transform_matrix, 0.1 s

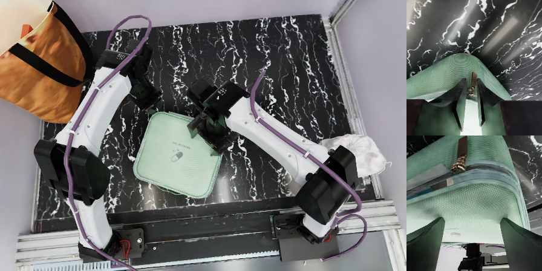R 275 -9 103, -7 9 -99, -75 -67 -1, 75. L 408 142 82, 6 1 -100, 58 -81 3, 14. Camera 146 3 768, 22 -2 -97, -9 -100 0
right matrix: 0.662 -0.746 -0.074 0.275 -0.740 -0.666 0.095 -0.009 -0.120 -0.008 -0.993 0.103; gripper: 0.075
left matrix: 0.811 0.582 0.058 0.408 0.583 -0.812 0.006 0.142 0.051 0.028 -0.998 0.082; gripper: 0.014

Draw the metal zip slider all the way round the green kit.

right matrix: 0.652 -0.751 -0.101 0.272 -0.755 -0.656 0.005 -0.023 -0.070 0.073 -0.995 0.077; gripper: 0.076
left matrix: 0.646 0.763 0.002 0.397 0.763 -0.646 0.004 0.159 0.004 -0.001 -1.000 0.076
